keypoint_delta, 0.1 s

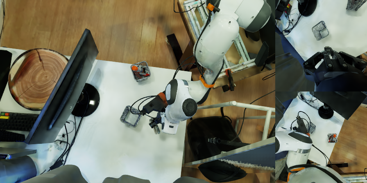R 79 1325 84, -36 93 -10, 74 35 58, 18. Camera 1529, 0 98 18, 100 0 0

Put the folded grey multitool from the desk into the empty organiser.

R472489496494499542463484527
